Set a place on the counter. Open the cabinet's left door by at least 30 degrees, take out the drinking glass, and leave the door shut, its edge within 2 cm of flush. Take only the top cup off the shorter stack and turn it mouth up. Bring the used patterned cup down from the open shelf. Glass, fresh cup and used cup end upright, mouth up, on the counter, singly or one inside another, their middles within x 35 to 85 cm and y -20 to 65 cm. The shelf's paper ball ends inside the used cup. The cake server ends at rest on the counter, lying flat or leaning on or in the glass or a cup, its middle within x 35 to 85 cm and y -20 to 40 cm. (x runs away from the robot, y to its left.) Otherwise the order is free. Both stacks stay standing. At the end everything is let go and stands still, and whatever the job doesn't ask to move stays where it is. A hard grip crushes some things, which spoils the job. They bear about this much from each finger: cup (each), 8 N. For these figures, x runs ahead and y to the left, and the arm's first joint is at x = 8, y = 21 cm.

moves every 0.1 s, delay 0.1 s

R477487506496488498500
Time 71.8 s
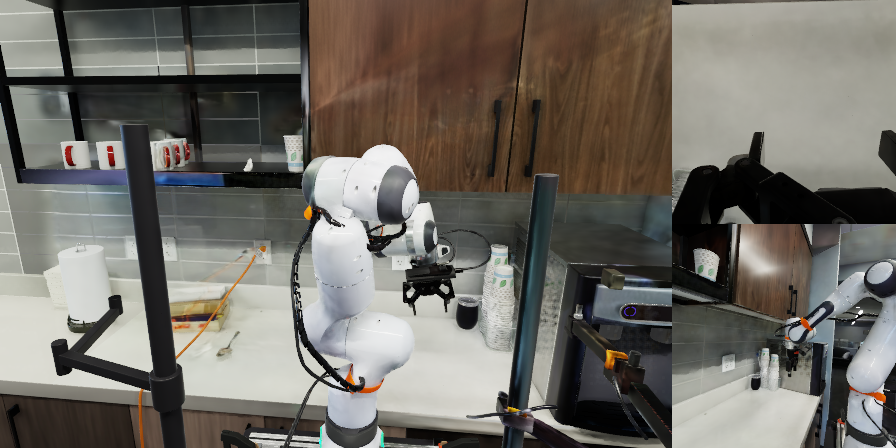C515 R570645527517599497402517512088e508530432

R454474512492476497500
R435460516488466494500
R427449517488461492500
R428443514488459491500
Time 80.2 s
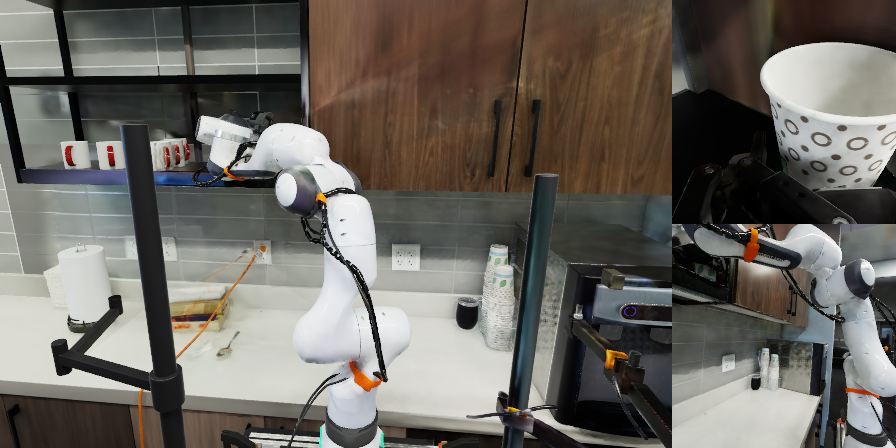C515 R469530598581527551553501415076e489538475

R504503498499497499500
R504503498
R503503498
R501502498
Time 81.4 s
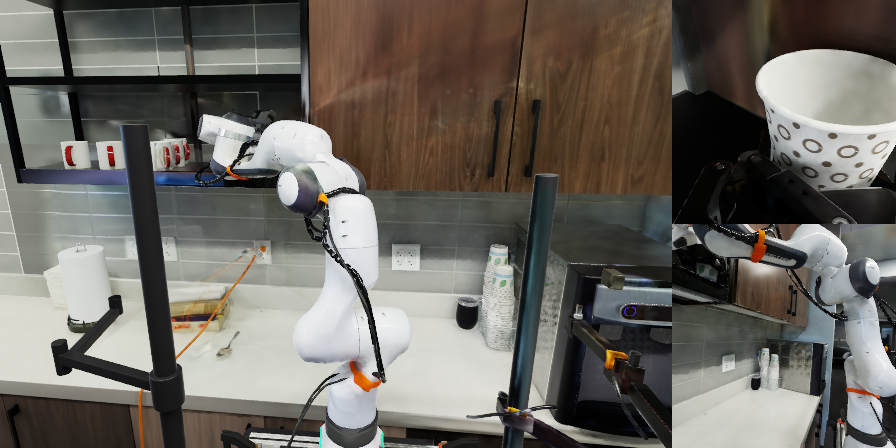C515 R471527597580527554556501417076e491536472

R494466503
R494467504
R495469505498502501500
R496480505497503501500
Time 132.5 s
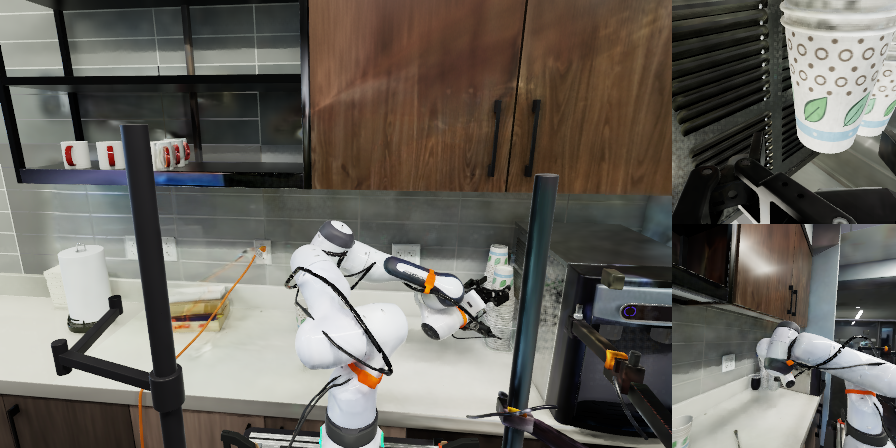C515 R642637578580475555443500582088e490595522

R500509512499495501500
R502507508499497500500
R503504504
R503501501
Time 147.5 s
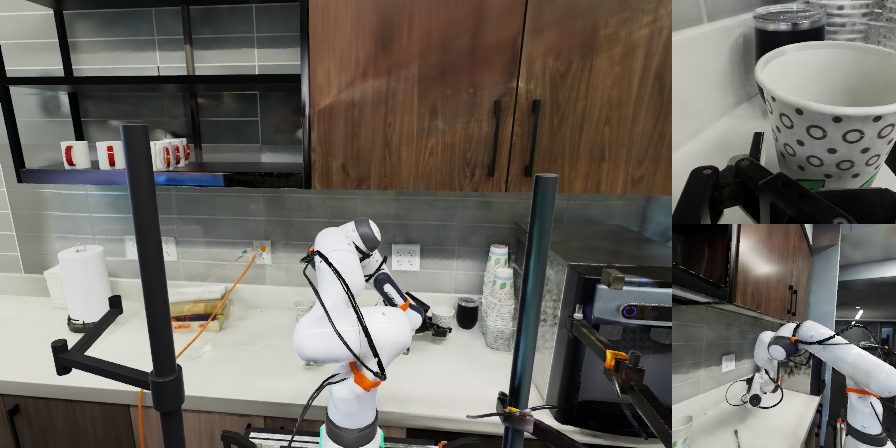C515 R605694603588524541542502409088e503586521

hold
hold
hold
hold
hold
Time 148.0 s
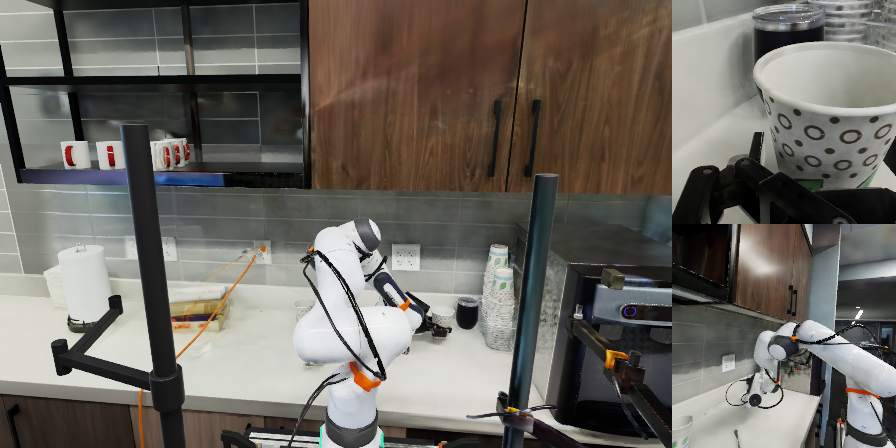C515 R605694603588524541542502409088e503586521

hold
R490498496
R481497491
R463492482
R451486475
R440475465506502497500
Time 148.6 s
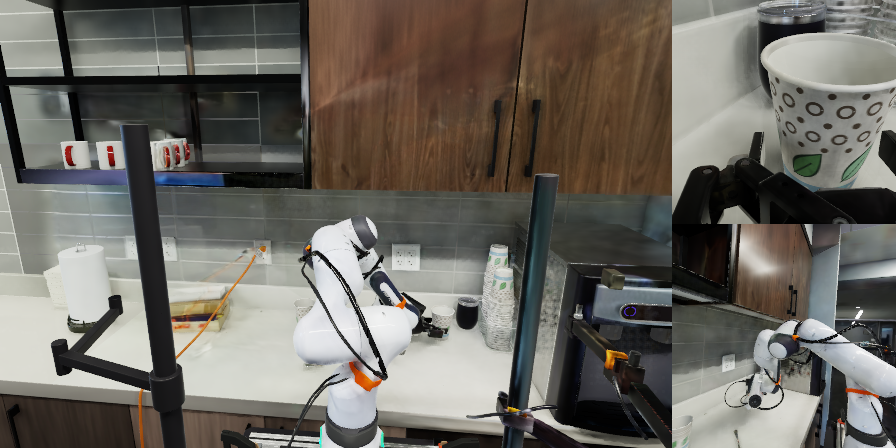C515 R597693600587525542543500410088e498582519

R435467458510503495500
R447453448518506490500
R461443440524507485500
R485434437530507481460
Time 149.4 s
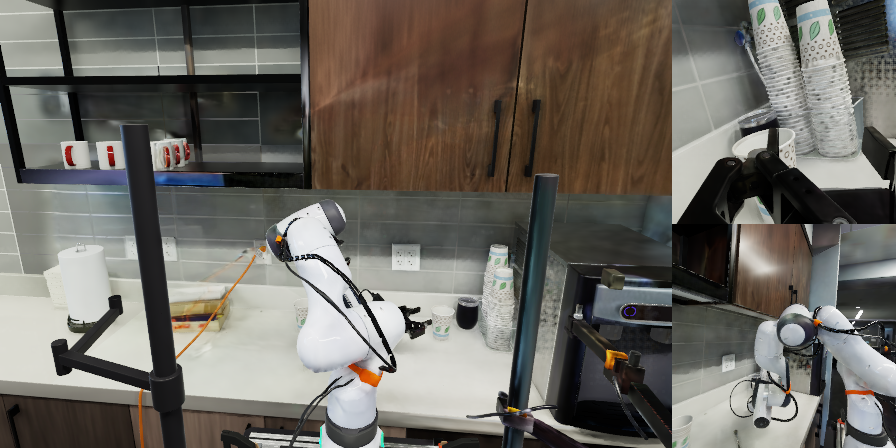C515 R581663570591480536540525412058e478571509

R529425454531493477488
R527425457528489476500
R525427460526485474500
R524428462521480472500
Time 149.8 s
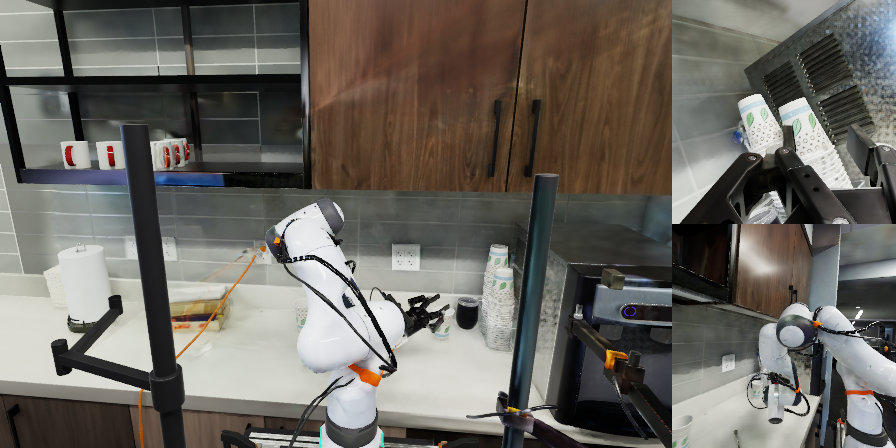C515 R592641554583452529550539423045e477573509

R522429465518476470500
R521429470512473470500
R521430473508472470500e514552527
R521430477503471473500e521547526
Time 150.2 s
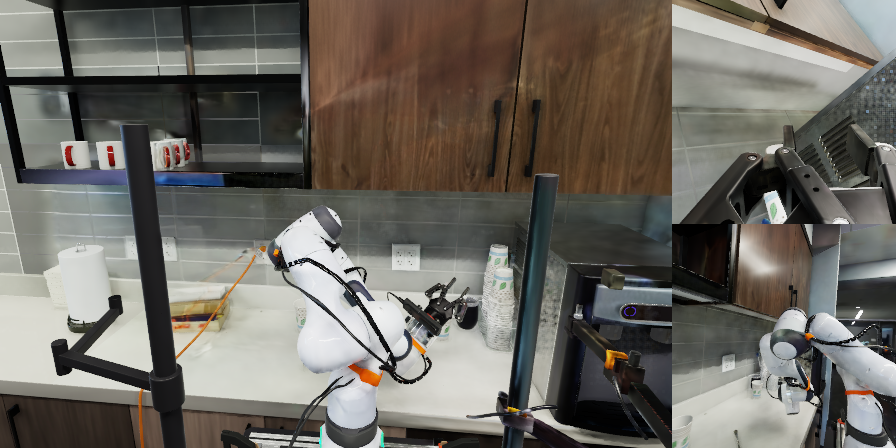C515 R599618540559426532573532439045e478581514

R521429480499471476500
R519427484496473480500
R516426487493474483500
R512424492492476487500
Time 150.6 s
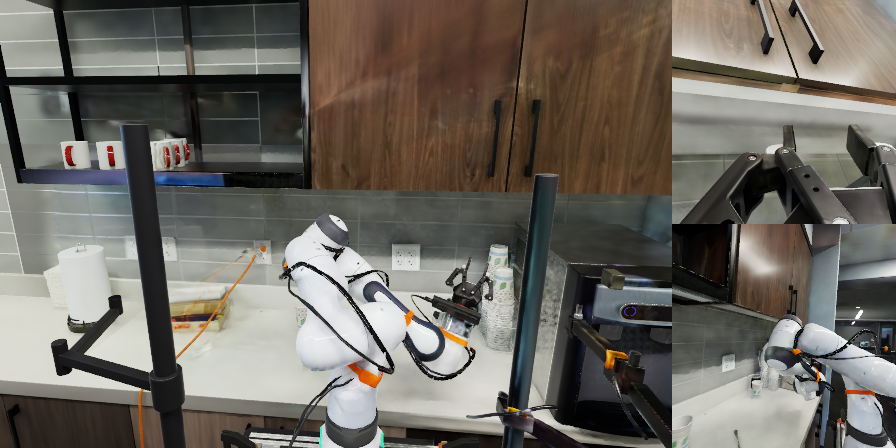C515 R607595529534416542589514457045e485588519

R510423496490478489500
R508422500490481492500
R506421504490483494500
R504420510491485497500
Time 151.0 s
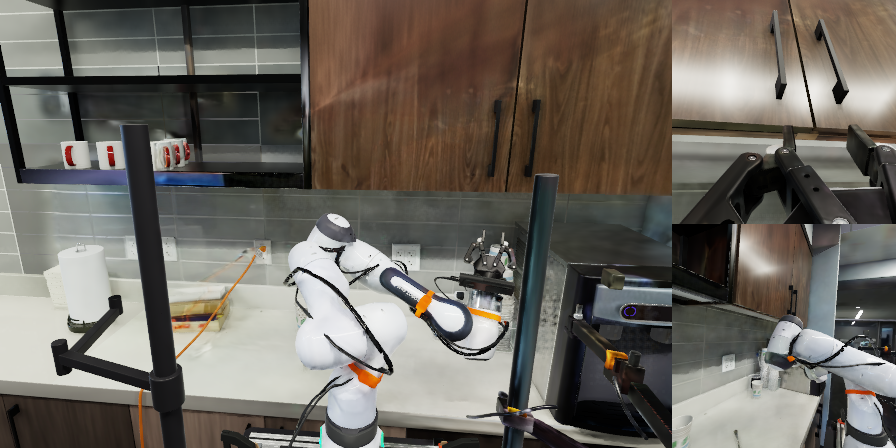C515 R611570524520417552595504469045e489588520

R503420514492487499500
R503420523494488500500
R501419533496489501500
R500432551498487499500e496496498
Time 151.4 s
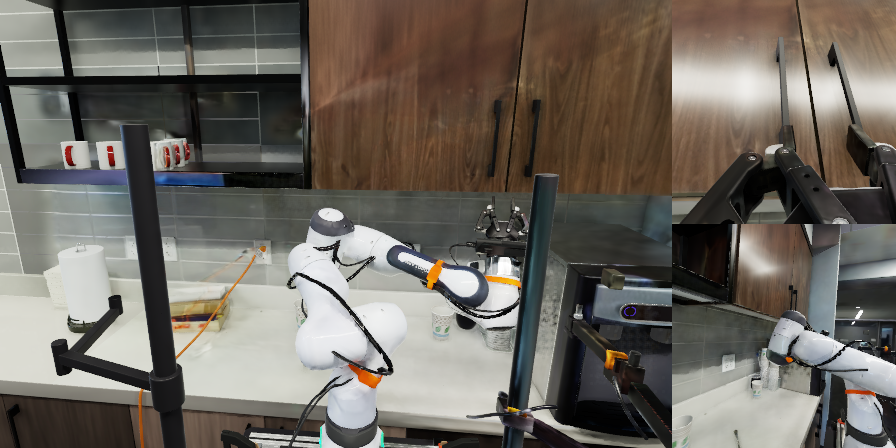C515 R613546522515418556597502476045e490584519

R499444564500486497500
R499467557500488498500
R500482544499491499500
R501491529498494499500
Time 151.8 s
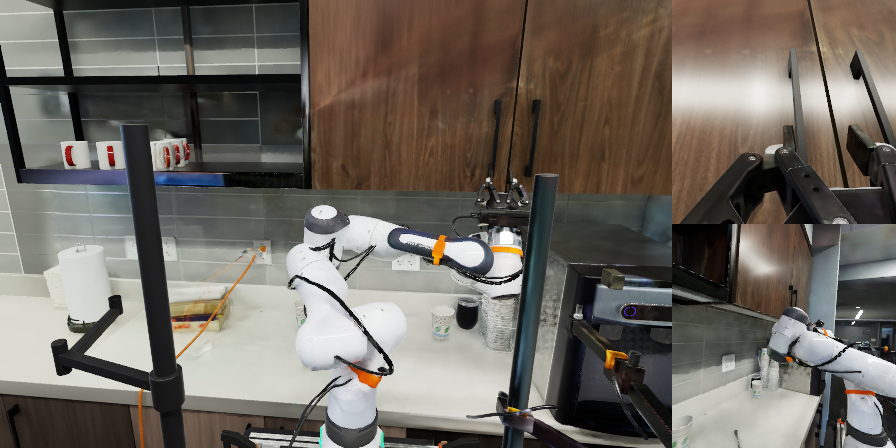C515 R613533533510417555599501484045e489582518

R501494521498495499500
R501495519498496499500
R500495520498496499500
R500496518498496499500
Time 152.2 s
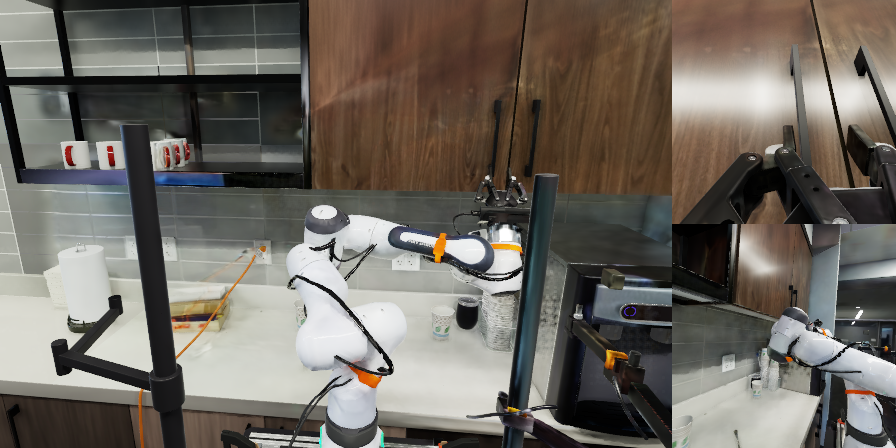C515 R613532535508417555599500486045e490582518

R501498513498497500500
R501500507
R501501502
hold
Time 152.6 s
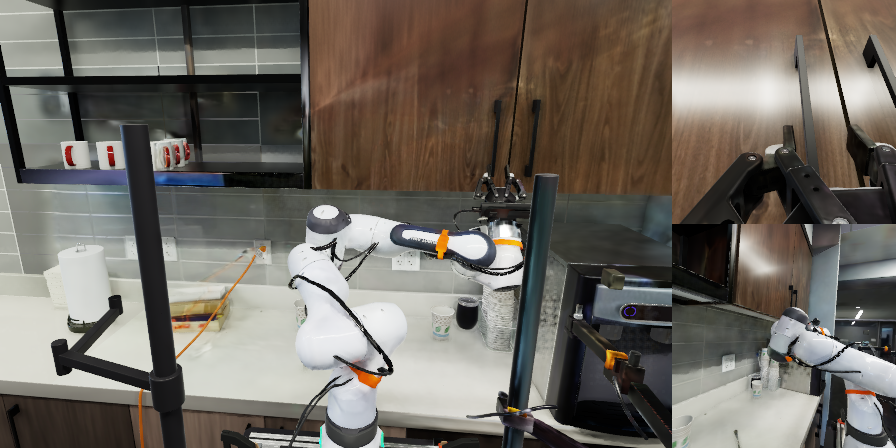C515 R614531538507418556599500488045e491582518

R499502500
R498502500
R498502500
R498502500
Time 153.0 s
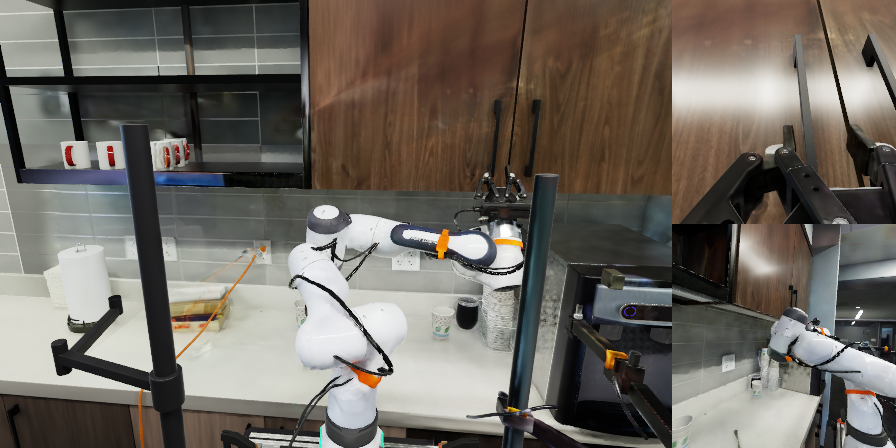C515 R614531538507418557599500488045e491582518

R498501500
R498501499
R499500498
R499500498
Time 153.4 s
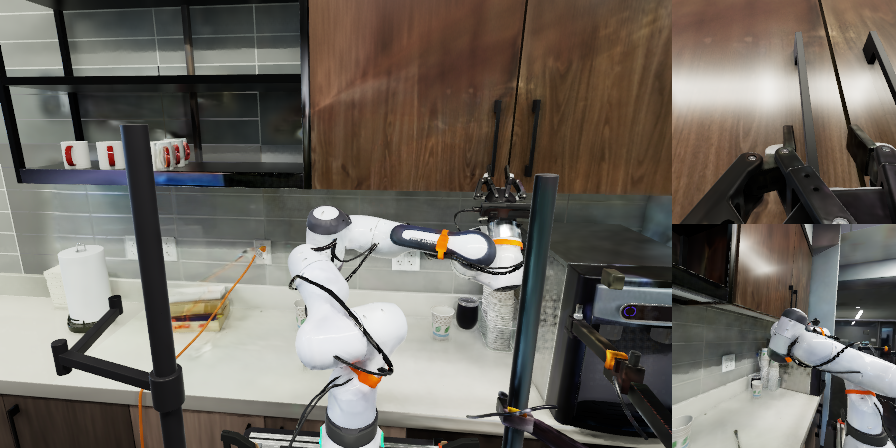C515 R614532539507418557599500488045e491583518

R499500498
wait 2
R498499500
R498499500
R499495513
R500491527
R501489535
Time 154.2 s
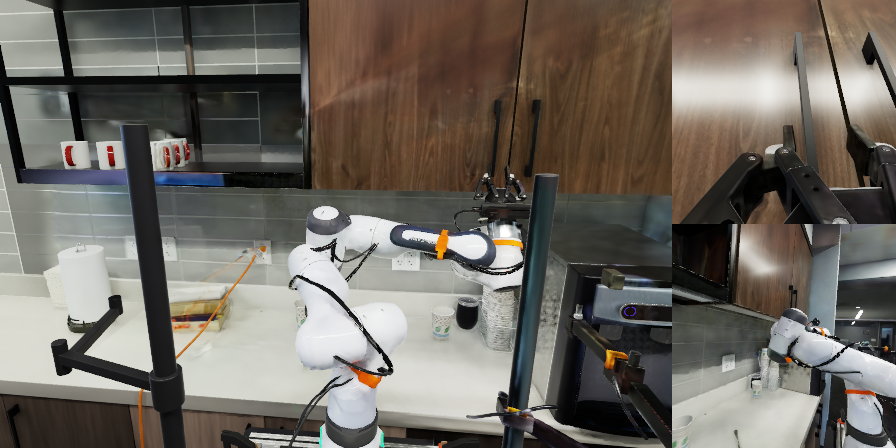C515 R613531539507418557599501489045e490583518

R503488539
R504491529
R504494518
R504497509500503498460
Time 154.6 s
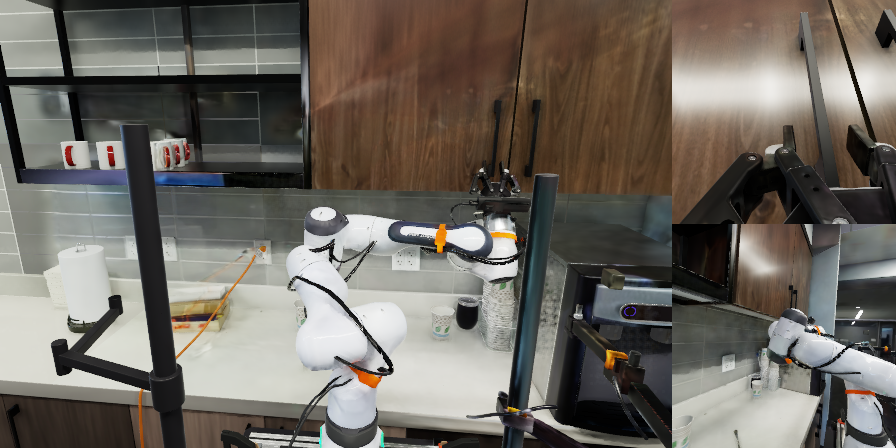C515 R613529548506418557600501491045e489584518

R504498505500503498460
R504498504500503499460
R504498504500503499467
R504498504500502499476e503501501
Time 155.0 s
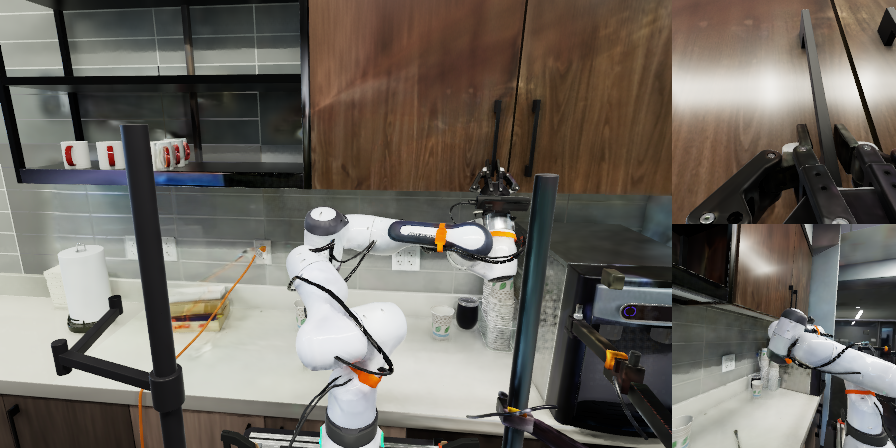C515 R614529548507418557599501489015e489584518

R503498503500501499485e503501501
R500498503500500498490
R500498503500500498490
R500498503500500498490
R500498503
R500498503
R500498503
R500498503
R499498494500502498490
R497498485500504498490
R493498470500507499490
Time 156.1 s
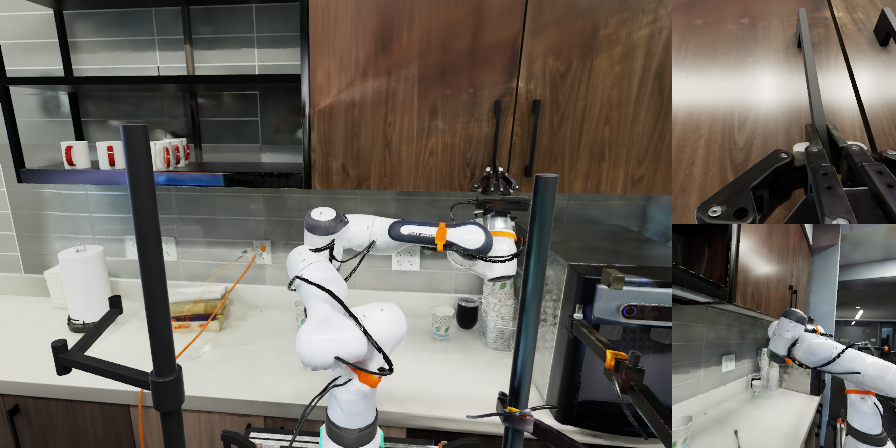C515 R614529548508418557599501488011e489584518

R490498456500510499490
R487498446500512499490
R485498441500512500490
R483498441501513500490
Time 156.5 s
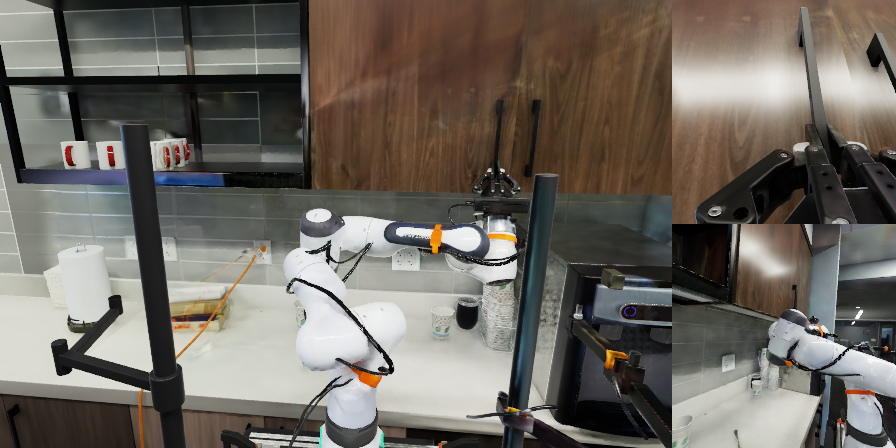C515 R612529537512419557598500479011e485585518

R482498442501512500490e475513496
R486498457501509500490e481513498
R486498461501508500490
R486498466501507501490
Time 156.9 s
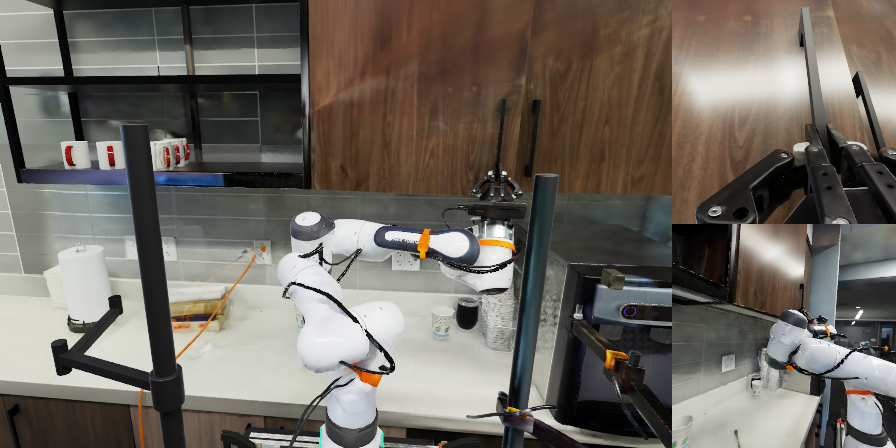C515 R608529525517419556595499469011e480587517

R487498467501507501490
R487498469501506501490
R488498472501505501490
R489498476501504501490
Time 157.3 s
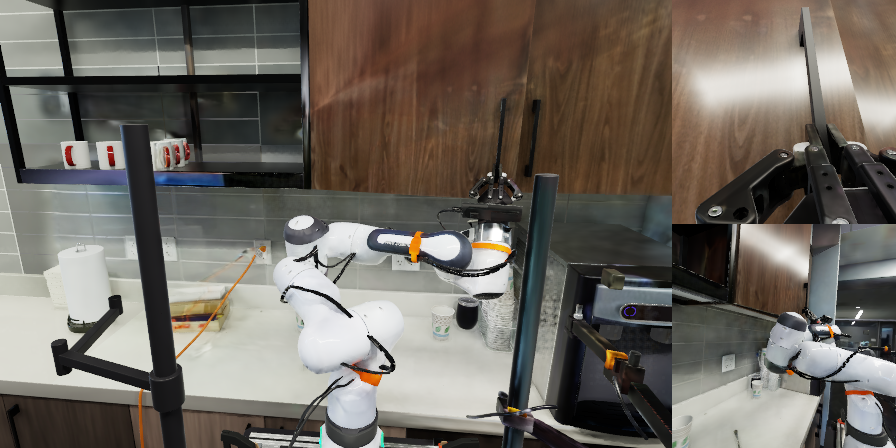C515 R605529517520419554593499463011e477589516

R491498480501503501490
R492498482
R492498484501502501490
R492498484501502501490
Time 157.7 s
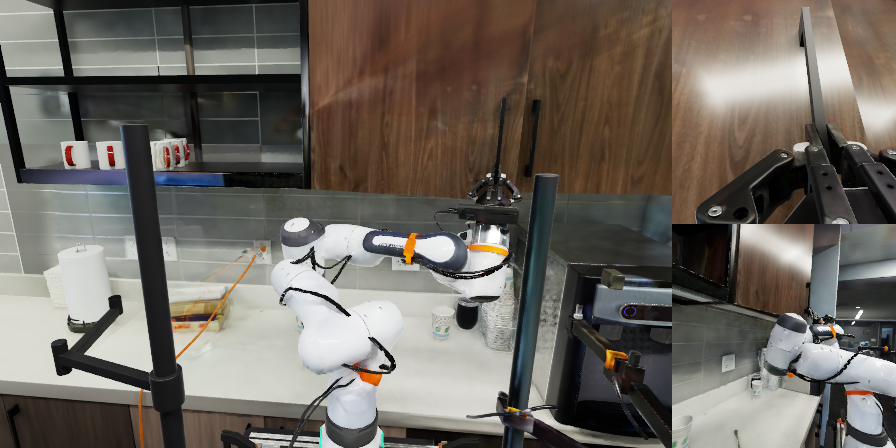C515 R603529514522419554592499461011e475591516

R493498486
R494498488
R494498489501501501490
R495498491
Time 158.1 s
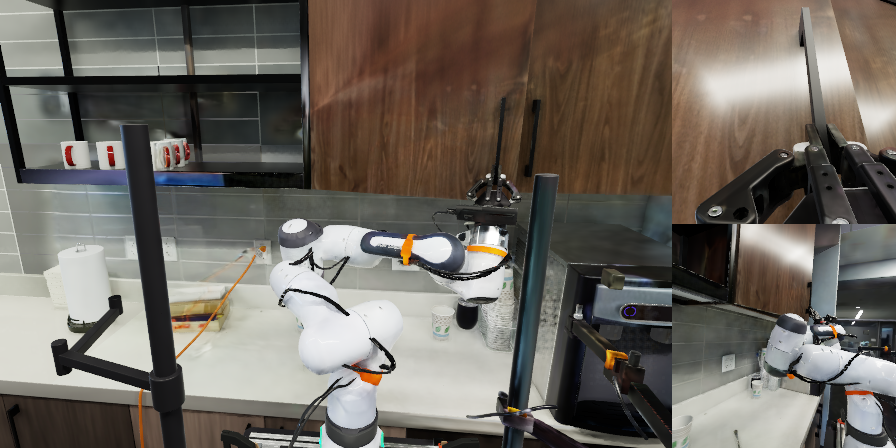C515 R602529512523419553591499459011e474591516

R496498492
R496498493
R496497493
R497497494
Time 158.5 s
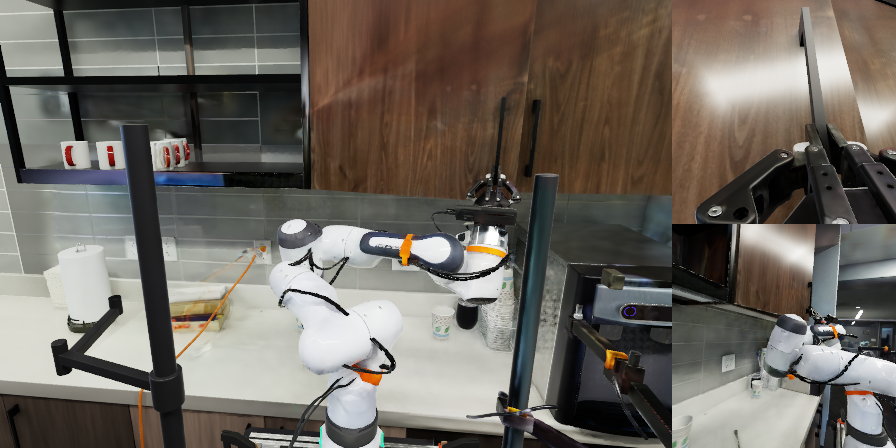C515 R602529511523419553591499459011e473592515

R497497495
R498497497
R499497498
R499497499
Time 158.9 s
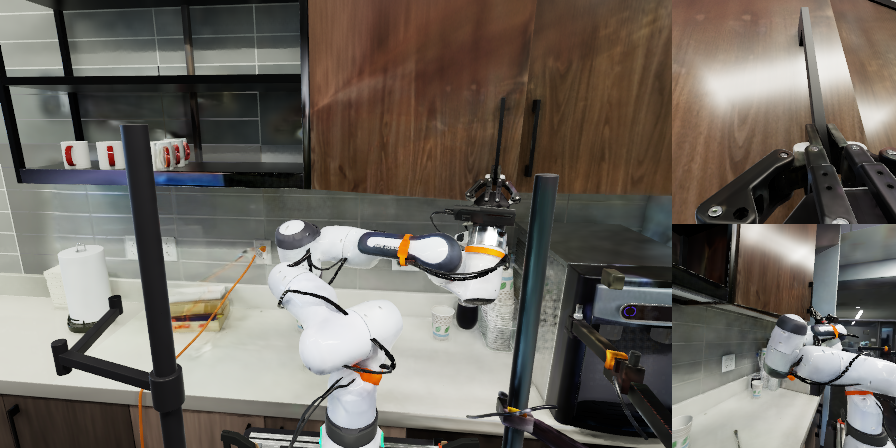C515 R602529510524419553591500458011e472592515

R499498500
R499498500
R499498500501499499525
R499498500501500499525
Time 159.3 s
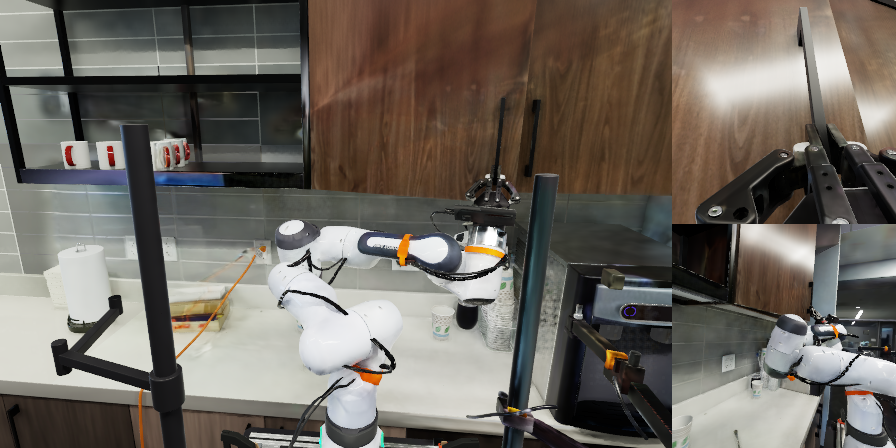C515 R602529510524419553591500459011e472592515

R499498500501500499525
R501502502500500499515
R503505504499500500507
R503506504
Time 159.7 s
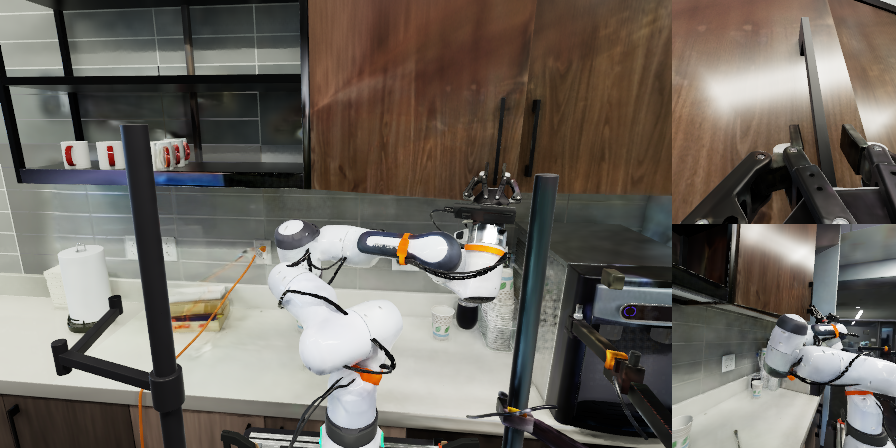C515 R601527509523418552591500459036e472592515

R503506503
R503505502
R502503501
hold
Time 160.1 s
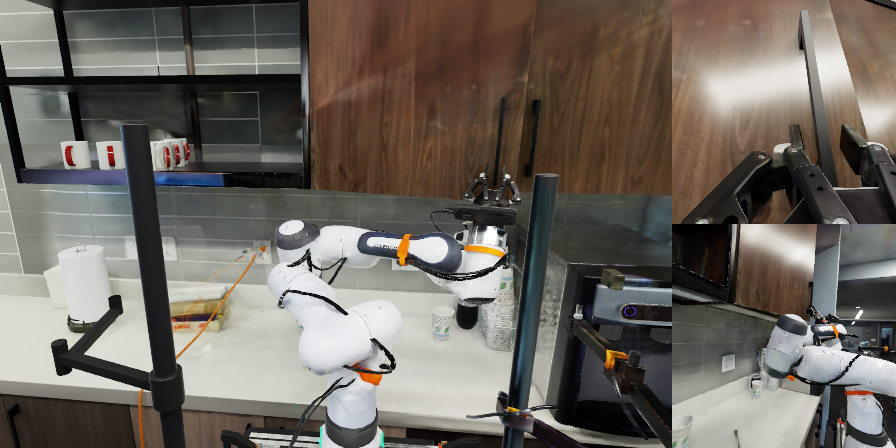C515 R601529510524418553591501460035e472592515

hold
hold
R500521499503498497500
R500544499506496494500
R500564499511494493500
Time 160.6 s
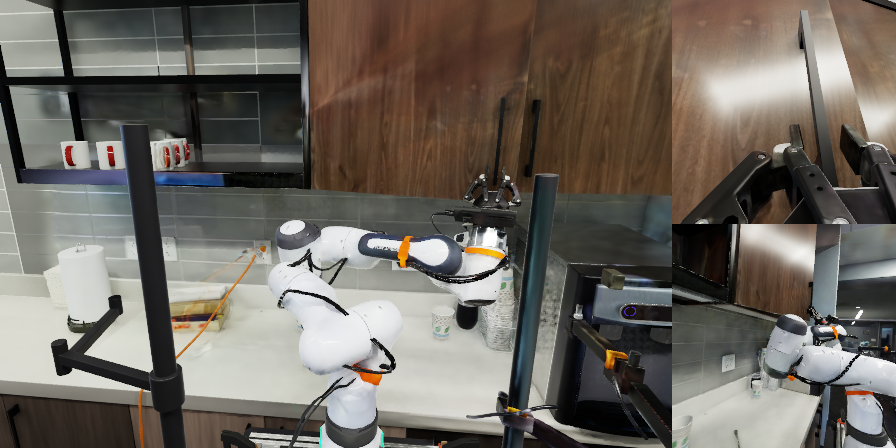C515 R601533510521416551592499462035e474592516

R502573497514493494500
R502567496517492496500
R502559496519492497500
R495554511517490498500
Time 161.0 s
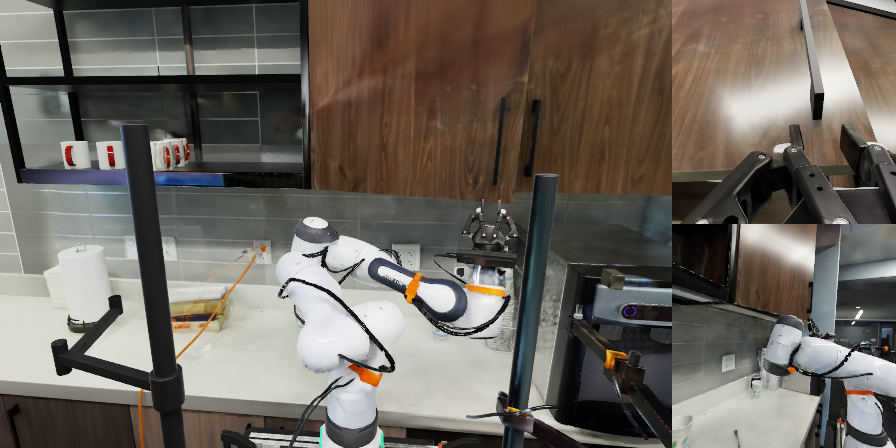C515 R600555510513410541595499469035e481591518

R488553525514488499500
R476543542512485497500
R466533554512483495500
R459516560512482492465
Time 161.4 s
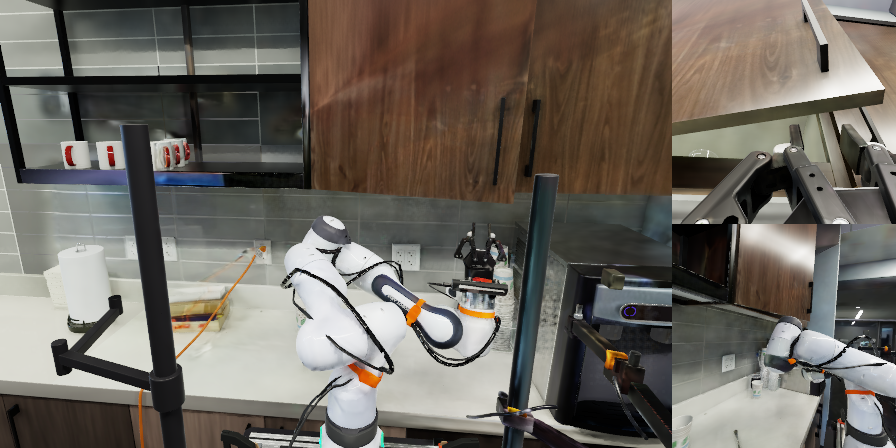C515 R595571520505405531598500481035e485591520

R454504564513481491465
R449490563514482489468
R445481561515482487477
R441470551517484485486
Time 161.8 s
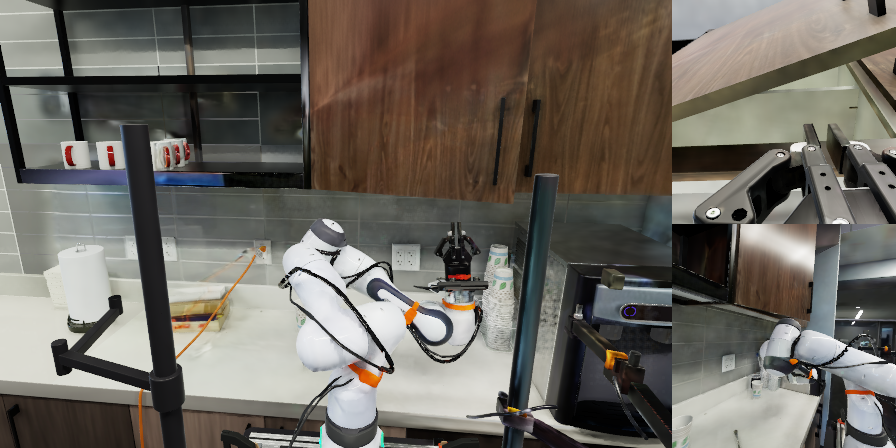C515 R582571539491402517600491500005e482592519

R440461543519485484495
R442448523523489482500
R445440508525491481500
R454447496525494482500e505484497
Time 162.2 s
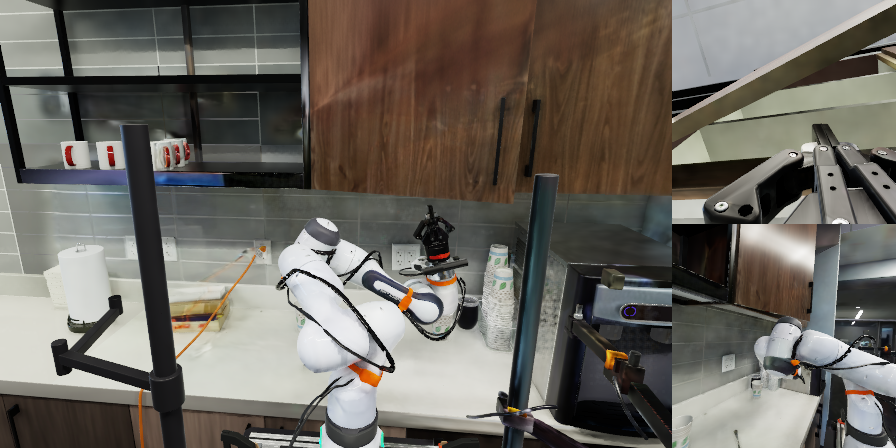C515 R565558548473404493596473508000e480590518

R462457491524495483500e512486500
R471475490520496484500
R478488490517497485500
R478497494512496484500
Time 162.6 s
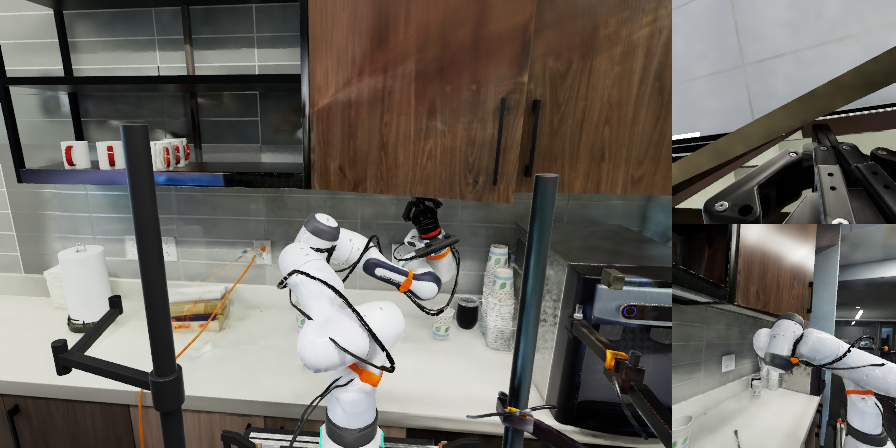C515 R555547545459413471590457504000e482588518

R473500495509495483500
R464501493505493480500
R457502492502492479500
R448503487499492477500
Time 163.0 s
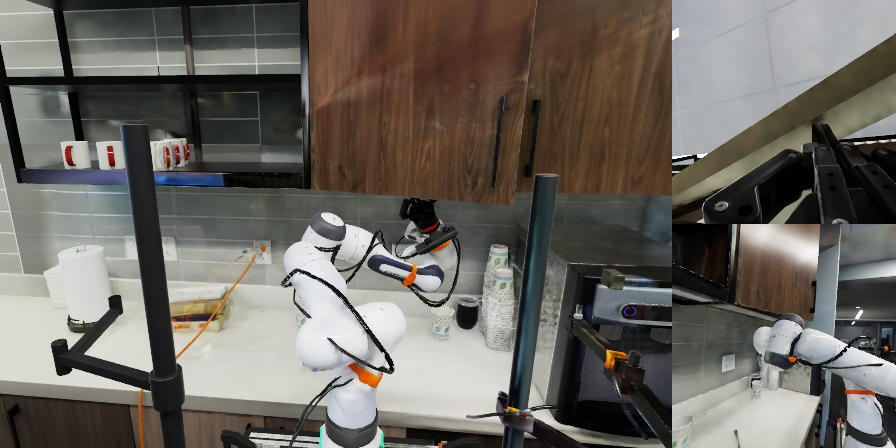C515 R548547542448423462582443502000e485588519

R441504483497492477500
R435503481494493477500
R430503479492494477500
R429503480488495477500
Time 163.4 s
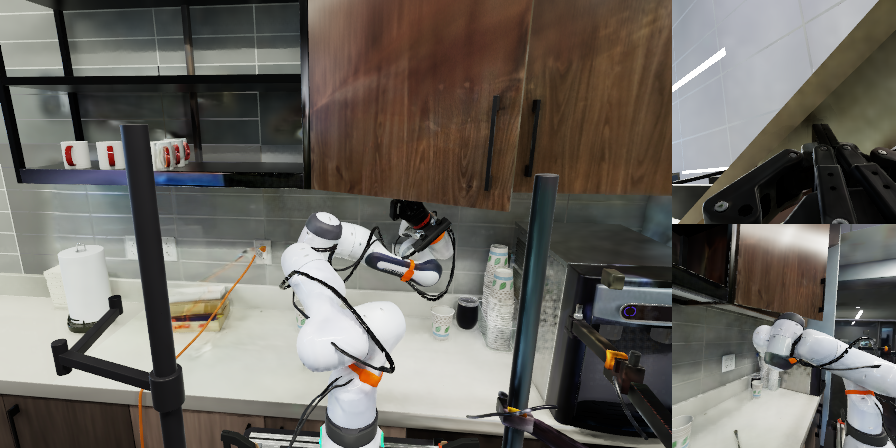C515 R534547537436435459569428507000e481587517

R429503481486497478500
R431503484484498478500
R433503487482498479500
R435503493480498480500
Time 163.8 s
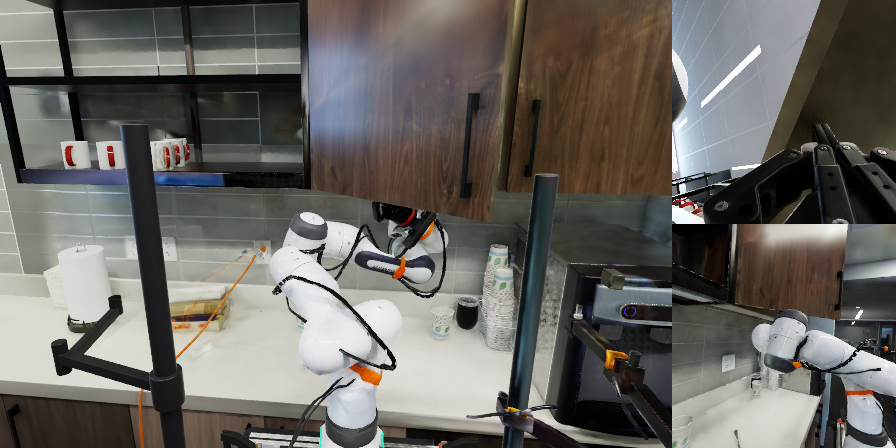C515 R518548532426444462554417516000e472587513

R437503497478498481500
R441503500477497482500
R445503502476496484500
R448503504475495485500e464523480
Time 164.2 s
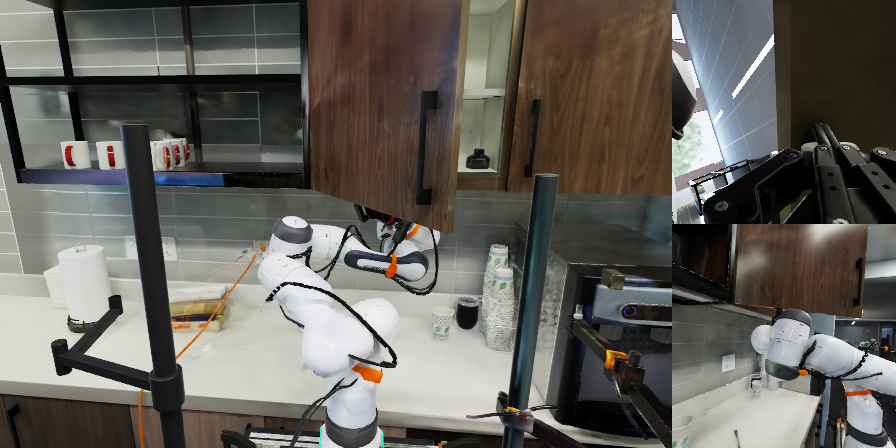C515 R503548532419450468541414531000e463589509

R451502506475494487500e465522479
R455502508476493489500
R458501509476492491500
R462500509477491493500
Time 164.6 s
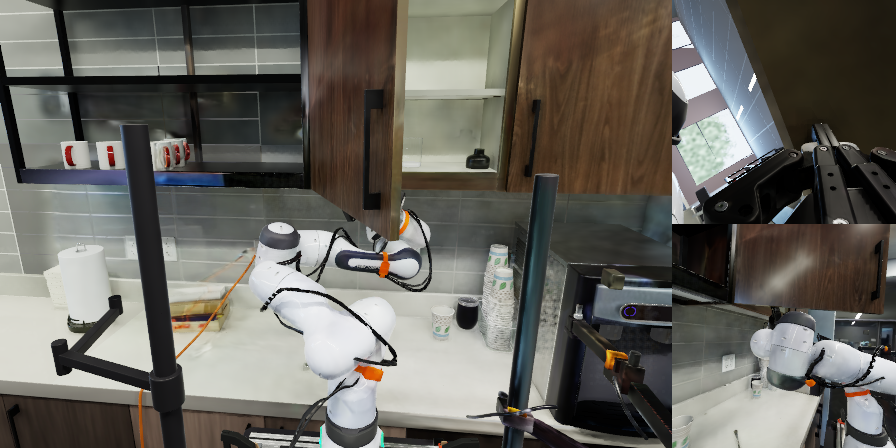C515 R493548534417452472530419549000e456593505

R466499509477491494500
R471499508478492495500
R474498508479492495500e481503481
R481498505483495496500e485501485
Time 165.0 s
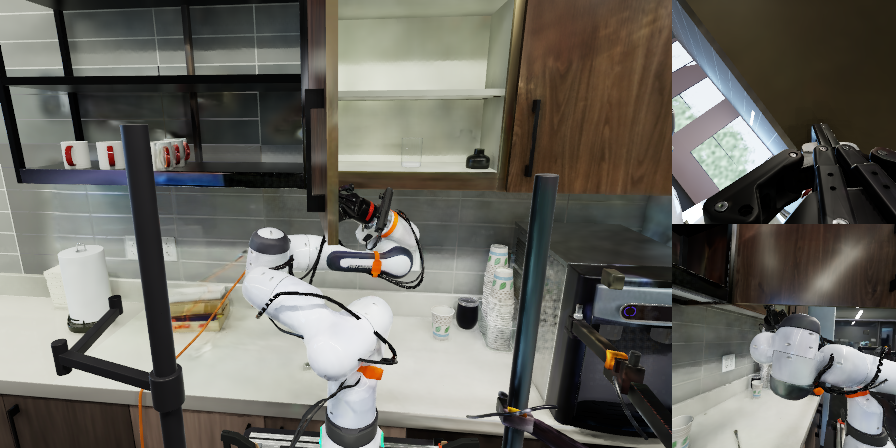C515 R486549537417451473522427564000e451595501

R487497503488497497500
R492497500491498498500
R494496500493499499500
R494496500493499499500
